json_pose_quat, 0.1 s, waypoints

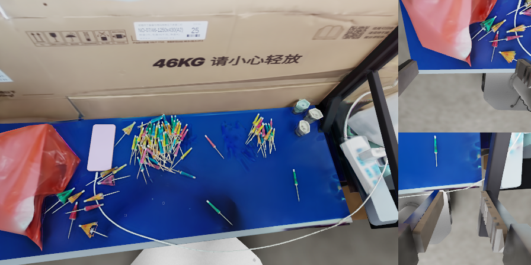R 340 -406 326, 8 -3 -100, -6 -100 3, 28. L 386 447 280, 2 1 -100, 3 -100 0, 78. Camera 281 56 772, 38 -10 -92, -8 -99 8
{"right": {"position": [0.340, -0.406, 0.326], "rotation": [0.015, 0.999, -0.030, 0.038], "gripper": 0.028}, "left": {"position": [0.386, 0.447, 0.280], "rotation": [0.002, -1.000, -0.015, -0.009], "gripper": 0.078}}

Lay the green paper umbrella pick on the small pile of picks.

{"right": {"position": [0.362, -0.395, 0.303], "rotation": [0.037, 0.995, -0.060, 0.065], "gripper": 0.029}}
